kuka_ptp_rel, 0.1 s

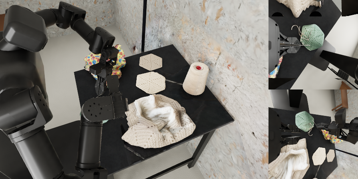R joints -12 -45 26 -149 17 78 81, 326 -102 113, 9 52 -85, 98 -17 0, 19. L joints -70 51 -91 -115 2 8 -78, 277 93 35, -31 -20 -93, -57 82 1, 4. Camera 194 -668 924, 23 61 -76, 93 -36 0

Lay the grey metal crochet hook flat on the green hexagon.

R: PTP_REL {A1 3.70, A2 -0.64, A3 -4.97, A4 -0.77, A5 0.33, A6 -2.12, A7 2.49}
R: GRIP(20.0)
L: PTP_REL {A1 0.89, A2 0.77, A3 0.67, A4 -3.27, A5 1.06, A6 6.83, A7 2.22}
L: GRIP(0.0)
